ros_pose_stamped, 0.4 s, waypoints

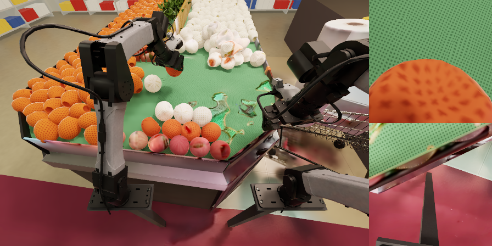R 169 -242 135, 19 4 -98, 19 -98 -1, 94. L 533 104 131, 45 -31 -84, -51 -86 5, 78. Camera -121 36 511, 63 4 -78, 1 -100 -4
right_pose: {position: {x: 0.1691, y: -0.2416, z: 0.1351}, orientation: {x: -0.991, y: -0.095, z: -0.098, w: 0.012}}
right_gripper: {position: 0.0937}
left_pose: {position: {x: 0.5326, y: 0.1043, z: 0.1313}, orientation: {x: 0.926, y: -0.246, z: 0.269, w: 0.097}}
left_gripper: {position: 0.0775}

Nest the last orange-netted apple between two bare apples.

right_pose: {position: {x: 0.1691, y: -0.2416, z: 0.1350}, orientation: {x: -0.991, y: -0.095, z: -0.098, w: 0.012}}
right_gripper: {position: 0.0940}
left_pose: {position: {x: 0.3946, y: 0.2084, z: 0.1484}, orientation: {x: 0.923, y: -0.315, z: 0.164, w: 0.149}}
left_gripper: {position: 0.0730}
